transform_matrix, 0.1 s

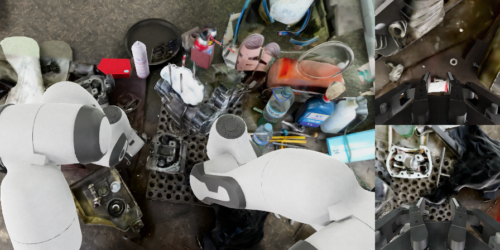R 338 -103 207, -1 -1 -100, -99 -14 1, 48. L 439 226 37, -1 0 -100, -79 61 0, 31. Camera 60 8 1182, 40 -1 -92, 2 -100 2
right matrix: 0.139 -0.990 -0.006 0.338 -0.990 -0.139 -0.006 -0.103 0.005 0.007 -1.000 0.207; gripper: 0.048
left matrix: -0.614 -0.790 -0.006 0.439 -0.790 0.614 -0.001 0.226 0.004 0.004 -1.000 0.037; gripper: 0.031

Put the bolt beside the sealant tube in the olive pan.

right matrix: 0.140 -0.990 -0.006 0.338 -0.990 -0.140 -0.006 -0.103 0.005 0.007 -1.000 0.207
left matrix: -0.616 -0.787 -0.003 0.440 -0.787 0.616 0.003 0.227 0.000 0.004 -1.000 0.023
